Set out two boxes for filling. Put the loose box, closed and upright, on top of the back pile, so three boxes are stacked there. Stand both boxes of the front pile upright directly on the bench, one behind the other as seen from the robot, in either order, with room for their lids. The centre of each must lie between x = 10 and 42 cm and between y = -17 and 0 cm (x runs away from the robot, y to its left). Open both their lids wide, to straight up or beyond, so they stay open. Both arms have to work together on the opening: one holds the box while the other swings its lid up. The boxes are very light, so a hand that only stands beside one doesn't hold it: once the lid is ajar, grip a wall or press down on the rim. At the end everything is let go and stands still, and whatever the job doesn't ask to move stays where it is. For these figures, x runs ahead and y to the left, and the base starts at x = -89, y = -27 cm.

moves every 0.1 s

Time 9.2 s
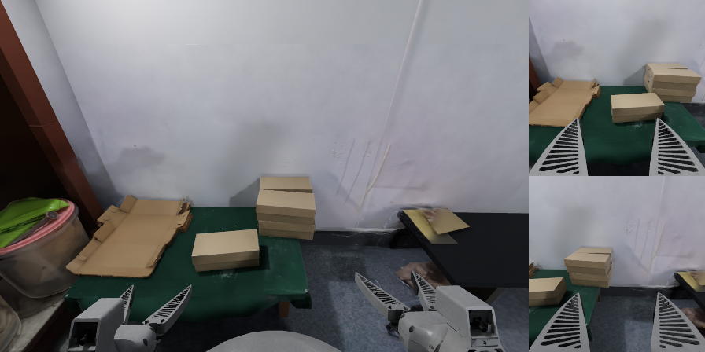C530 R572612331497534594600499503118e557564169 L443621325499539592600501501119e447560164 E500530

B521493500
B521493500
B522493500
B522493500
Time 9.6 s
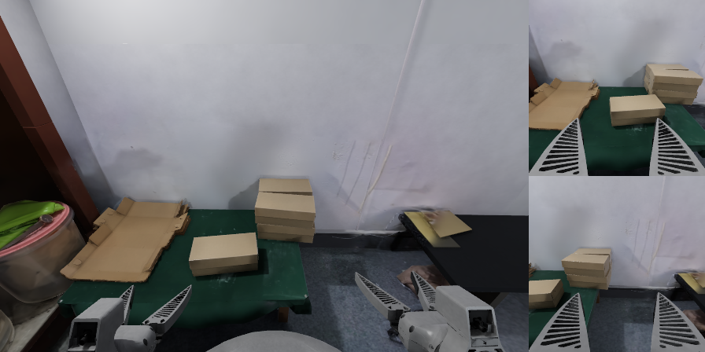C530 R571613333498534594600499502118e554565171 L442621328500539592600501500119e444560167 E500530

B522493500
B522493500
B522493500
B522493500
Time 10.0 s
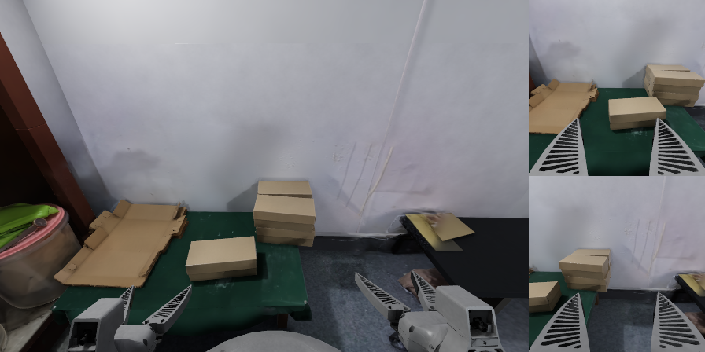C529 R567611328501534594600499500118e546563167 L438619326502539592600501498119e436559166 E500530

B522493500
B522493500
B517494500
B512495500
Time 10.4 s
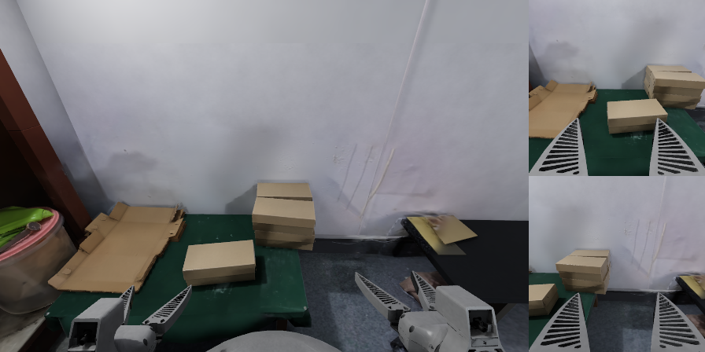C530 R569613330499534594600499502118e552565167 L440621325500539592600501500119e442561164 E500530

B507496500
B504497500
hold
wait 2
R495502503500498497500 L499502503500502503500
